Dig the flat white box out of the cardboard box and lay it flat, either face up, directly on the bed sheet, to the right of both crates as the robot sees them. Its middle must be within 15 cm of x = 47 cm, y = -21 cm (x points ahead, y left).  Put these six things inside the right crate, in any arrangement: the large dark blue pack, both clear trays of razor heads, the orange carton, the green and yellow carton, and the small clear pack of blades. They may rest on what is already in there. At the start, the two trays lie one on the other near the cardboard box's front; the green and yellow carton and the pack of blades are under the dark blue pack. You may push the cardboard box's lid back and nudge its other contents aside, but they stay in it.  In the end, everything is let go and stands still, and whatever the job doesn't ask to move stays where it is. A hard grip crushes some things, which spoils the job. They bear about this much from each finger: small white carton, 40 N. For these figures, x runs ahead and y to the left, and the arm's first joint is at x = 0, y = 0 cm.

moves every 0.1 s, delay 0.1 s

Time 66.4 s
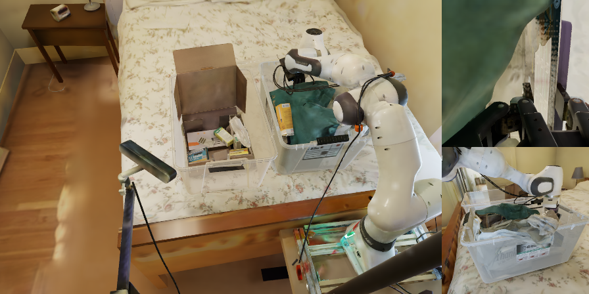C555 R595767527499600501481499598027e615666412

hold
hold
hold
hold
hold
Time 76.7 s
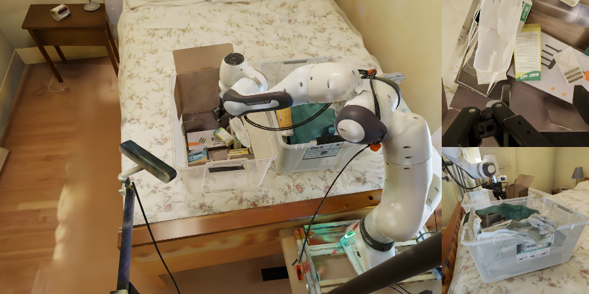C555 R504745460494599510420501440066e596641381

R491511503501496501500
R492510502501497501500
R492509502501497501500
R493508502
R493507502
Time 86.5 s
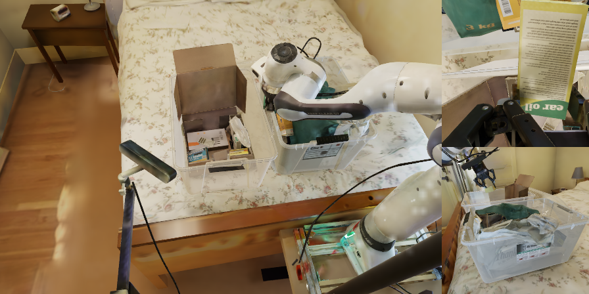C555 R547706448504593537495537407049e630616346

R538514489505492497490
R542519489505490496490
R533514491504492497490
R528520493504493498490
R524526496505494498490
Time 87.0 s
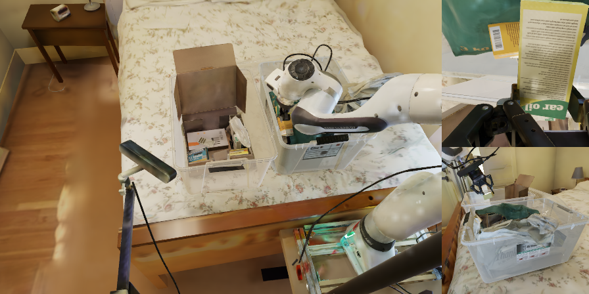C555 R559713444504591540504540409049e636615339

R519524498504495498490
R513529501503497499490
R506528504
R501523506
R498523507
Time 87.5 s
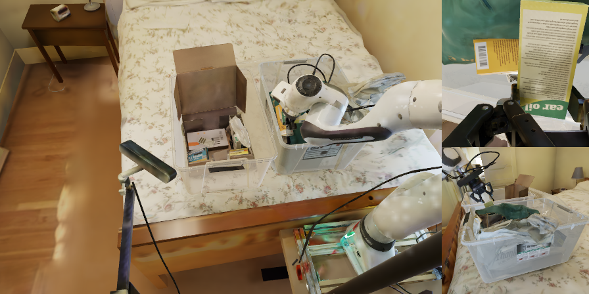C555 R565723443504590543510543410049e637615338

R496521508
R495520509
R497519508
R499517508
R500516508
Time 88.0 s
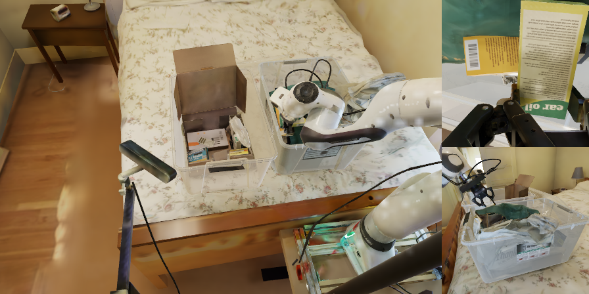C555 R564729444503590544511544411049e635615342

R500515508
R500515508
R500516508
R501513508
R501511507
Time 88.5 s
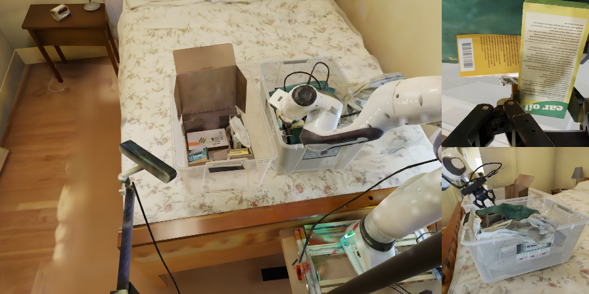C555 R563732445502590544511544411049e633615345

R501508507
R501506507500502499514
R501505506500502499511
R501505506500502499511
R500504506500502499505
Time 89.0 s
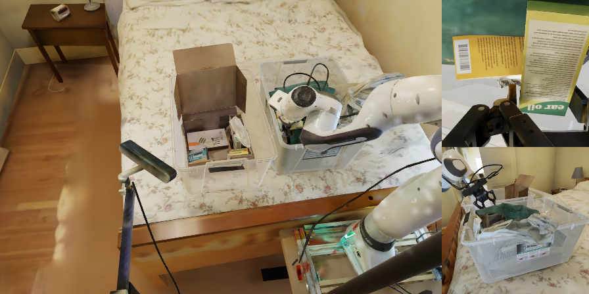C555 R564734445503590544511543411057e632616346

R497500505
R496498503
R497497501
R499497500
R500497499
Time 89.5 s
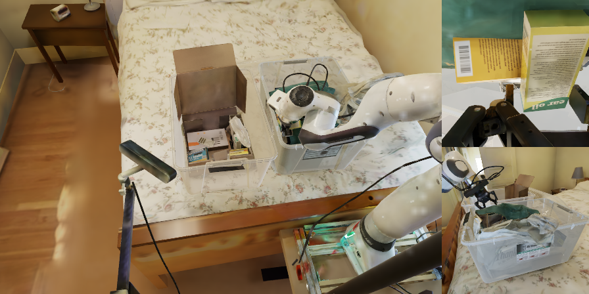C555 R564735447504590544510543410060e631616348

R501498499
R501499499
R501499499
R501499499
hold
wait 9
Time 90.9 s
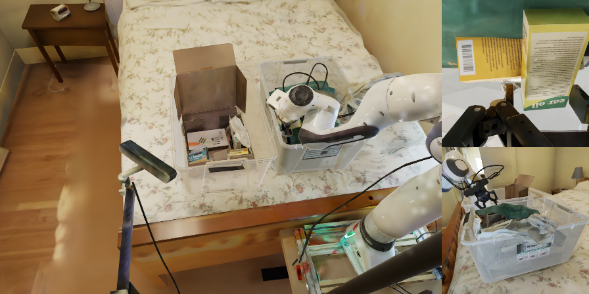C555 R564734447504590544510544410060e631616347

hold
R500501498
R500491493
R500480488
R499461478
R498445470
R486439472498501503495
R474440478496504505495
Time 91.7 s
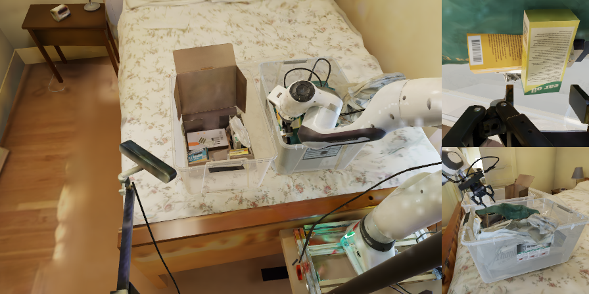C555 R562724442505590544508544410059e635615341

R463458492494507507500
R455477506492508508500
R451494516490510508500
R460504518491508505500
R457507520491509505500
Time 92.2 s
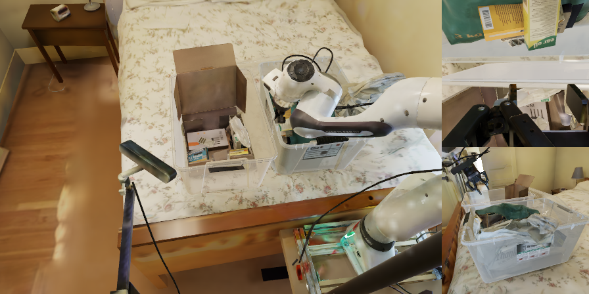C555 R551708438500592539496539408054e637615337

R453506521491510506500
R448503521491511507500
R457503518493509506500
R455505518493509506500
R453507518492510506500
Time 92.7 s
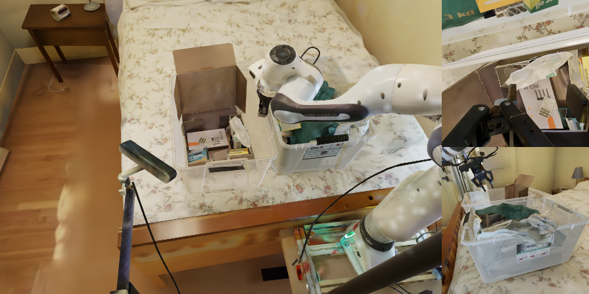C555 R538707443497595532483531406054e628616348

R448507519492510506500
R457507517493508505500
R455511517494508504500
R453514516493508504500
R448515516493508504500
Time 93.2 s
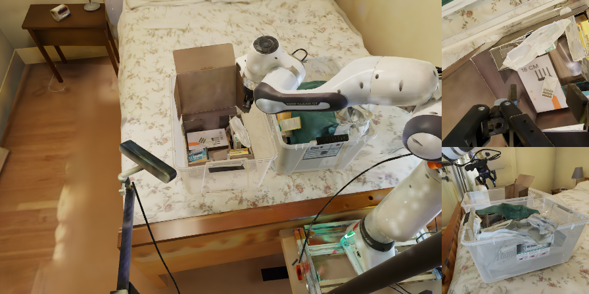C555 R524708447494596526472524407054e619619357

R457514515494506504500
R456518515495506503500
R455521514495506502500
R450524513495506502500
R458521511496504502500
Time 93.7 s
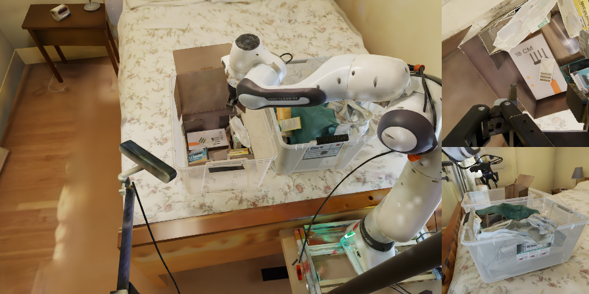C555 R510711450493597522465518408054e609625365

R459526511496504502500
R460529512496505501500
R457533512495505501500
R464528511496504501500
R468535511496504501500
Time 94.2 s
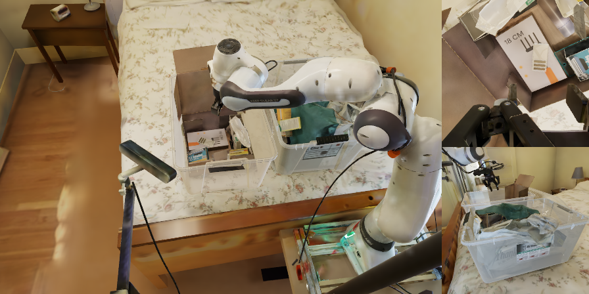C555 R497719451493598519461514409054e600632372

R472540511496505501500
R472546511496506501500
R477538510496505502500
R481542510497504502500
R484543510497504502500
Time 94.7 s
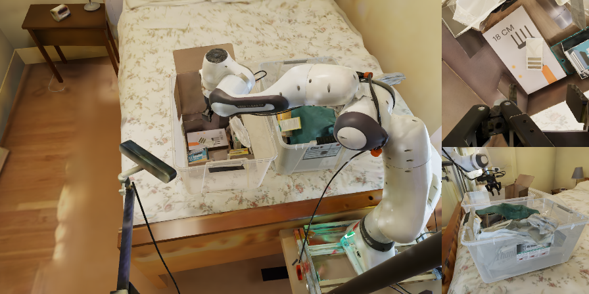C555 R490731452494599515457511411054e592641377

R486544509497504503500
R487537509498504503500
R488533509498504503500
R489529509499503503500
R489527509499503503500
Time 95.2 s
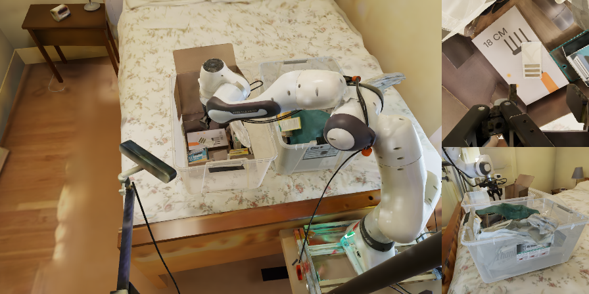C555 R488743452495599512454509412054e588646380

R490525509499503503500
R491523509499503503500
R491518509499502503500
R492517509499502503500
R492516509500502503500
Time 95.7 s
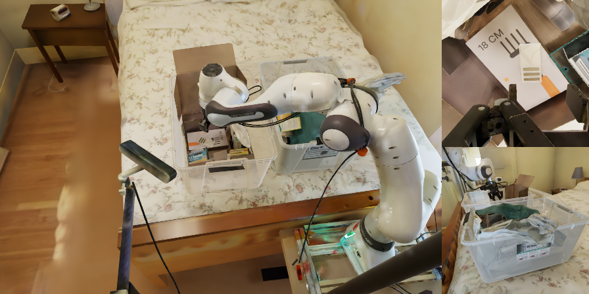C555 R487748452495599511452507412054e587649382

R492518509500502503500
R493519509500502503500
R493518509499502503500
R494515508500502502500
R494512509500502502500
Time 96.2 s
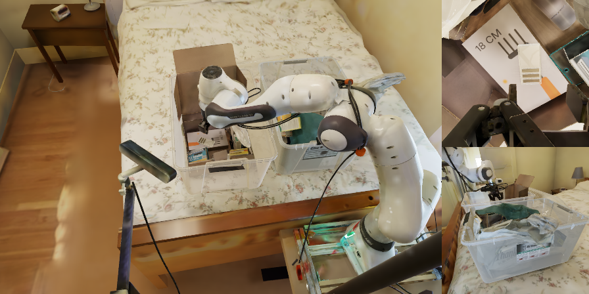C555 R487751452494599511452507413054e586650382

R494510509500502503500
R494509509
R495509508
R496509508
R497507506
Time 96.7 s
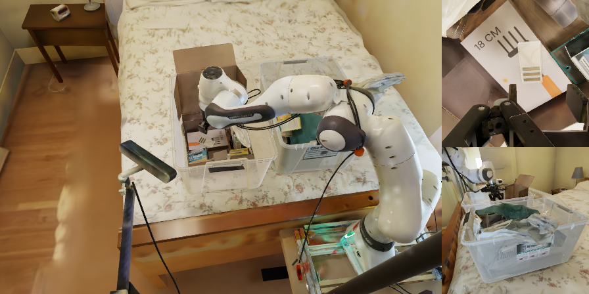C555 R486753453493599511450506413054e586651383

R498503503
hold
R500498500
R500498499
R501498499
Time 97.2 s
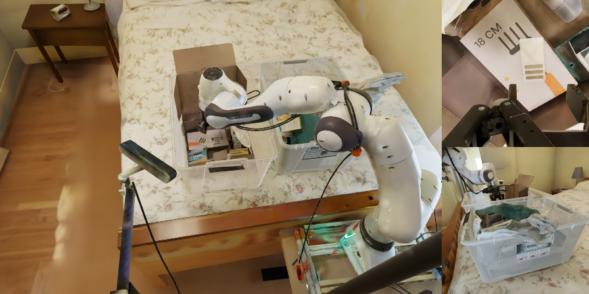C555 R485754455492599511450505414054e585653384

R501499498
R502499498
R502499498
R502499498
R502499498
R502499498
R500512499498497498500
R499524500496494497500
R496538501494492495500
R493548504493491495500
R490548507493492496500
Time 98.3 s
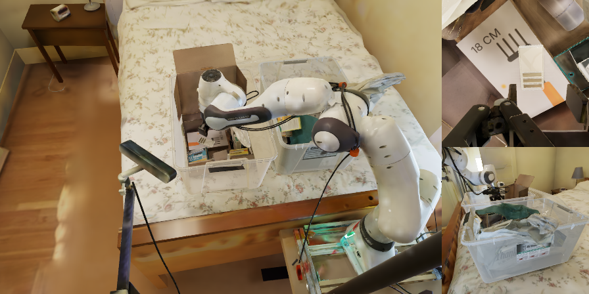C555 R486759453495600508454505411054e583656385

R489548509494493497500
R490546509495495498500
R491541508497497499500
R492537506498498500500
R493530505
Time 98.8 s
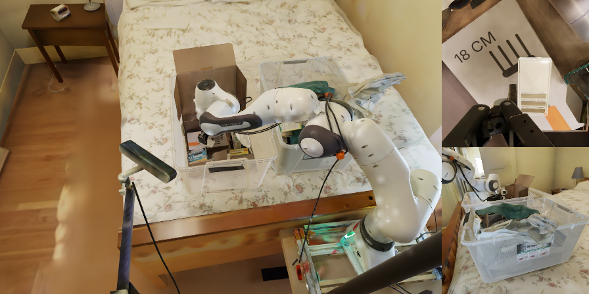C555 R484776454499600502460501408054e579670389

R494523505
R494514506
R495509505
R496508504
R496507503
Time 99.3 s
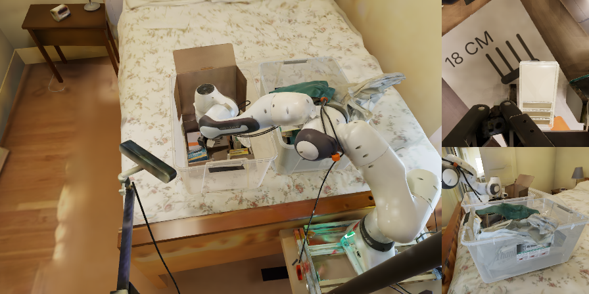C555 R484782455499600501461501408054e577675390

R497507503500499501460
R497507503500499501460
R498506503500499501460
R499505503500500500460
R500505503500500500464
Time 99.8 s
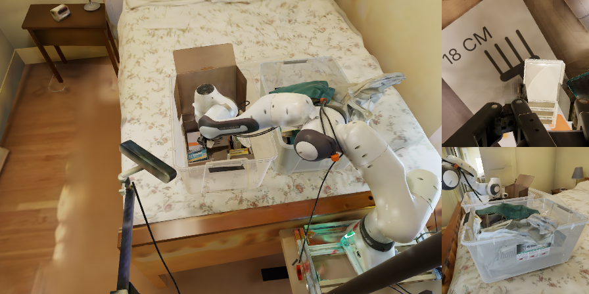C555 R483782455498600501461500408036e577677391

R501505502500500500464
R501504502500500500464
R501504502
R501504502
R501504502
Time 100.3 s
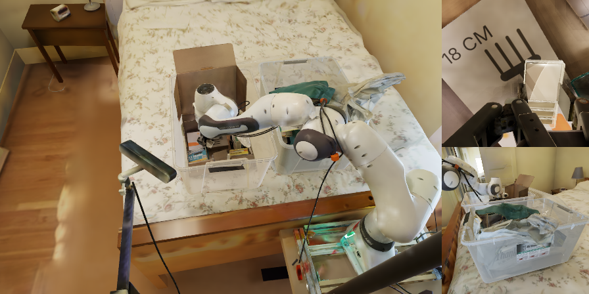C555 R482782455497600500461499408036e578677391

R501504502
R502493501
R502482501
R509461497
R517441492
R526424485
R527436483
R534433477499499496490
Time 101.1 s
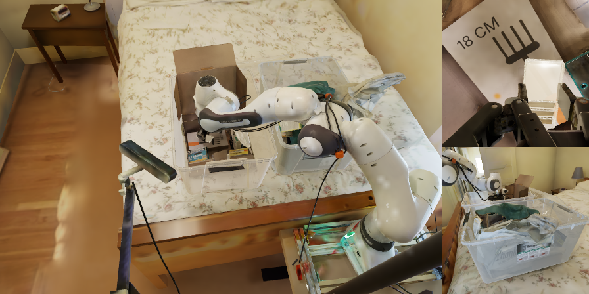C555 R482771457495600502461499408036e580670390

R531454479499500496490
R526471481499500496490
R522484484499500497490
R518492487
R515493489
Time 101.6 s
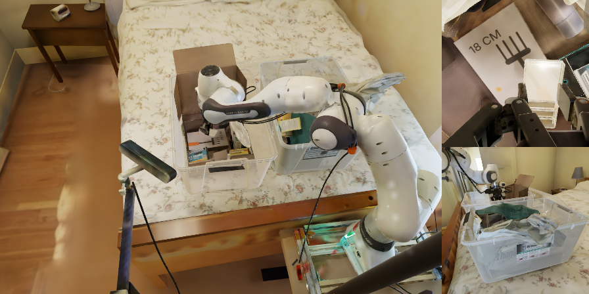C555 R487758454496600502462500408036e584658388

R513492491
R511491492
R509493492
R507498493
R505503494
